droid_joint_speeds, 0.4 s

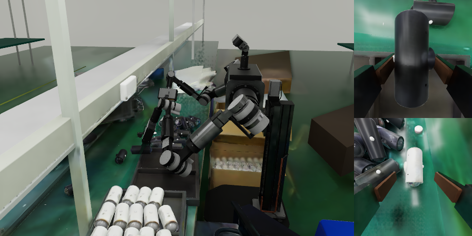R joints 144 -57 -96 -71 71 118 -69, 529 -439 103, 5 59 -81, 100 -9 0, 65. L joints -133 -84 153 -111 -22 116 -77, 541 244 97, 38 4 -92, 12 -99 1, 54. Camera 125 1768 854, 13 -93 -34, -99 -14 0

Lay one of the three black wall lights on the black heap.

[0.00, 0.00, 0.00, 0.00, 0.00, 0.00, 0.00, 0.13, 0.06, -0.28, 0.13, -0.13, -0.14, -0.16, 0.92, 0.50]
